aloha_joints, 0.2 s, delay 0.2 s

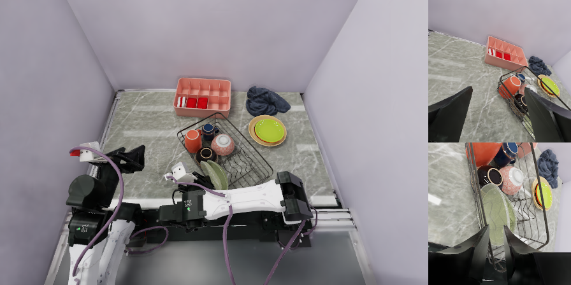R joints 93 109 92 -76 64 52, 119 31 195, 90 3 -43, 31 -75 58, 25. L joints -6 8 35 -26 1 -24, 184 271 303, 99 -12 3, -12 -90 41, 86. Camera -126 10 857, 51 -2 -86, -1 -100 2
[-0.112, 0.137, 0.609, -0.449, 0.009, -0.411, 1.00, 1.616, 1.898, 1.606, -1.323, 1.125, 0.910, 0.28]

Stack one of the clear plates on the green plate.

[-0.112, 0.137, 0.609, -0.449, 0.009, -0.411, 1.00, 1.617, 1.862, 1.526, -1.299, 1.201, 0.833, 0.30]
